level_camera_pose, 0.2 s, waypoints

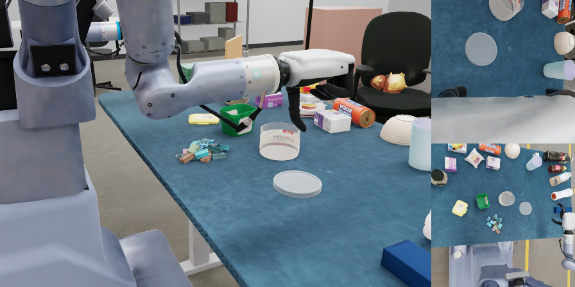R 183 206 661, 24 80 56, 75 -51 41, 100, tips -25 72 137, -35 160 140, -32 79 89, -45 82 71, -59 81 57. L -160 229 1309, 56 82 -10, 81 -52 28, 100, tips -1 72 139, 12 159 143, 18 81 91, 33 83 75, 50 82 65. Camera 413, 0 38 93, 100 0 0
R546551415524580556575449541100t500500500i500500500m500500500r500500500l500500500 L460557577556582490581448528100t500500500i500500500m500500500r500500500l500500500

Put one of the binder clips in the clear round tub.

R546551417523580556575449542100
